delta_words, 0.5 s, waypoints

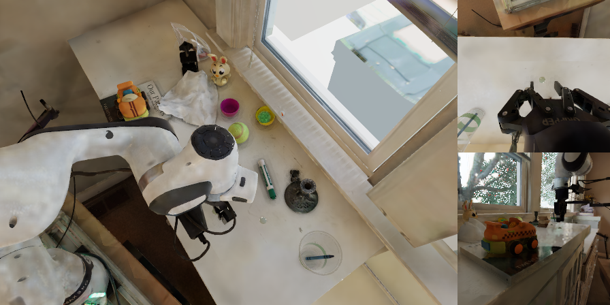R -26 765 237, -1 100 -1, -56 0 83, 58. Camera 811, 1 89 46, 100 -1 0

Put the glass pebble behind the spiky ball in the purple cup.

R left 1 down 34 away 1 tipright 1 close 20
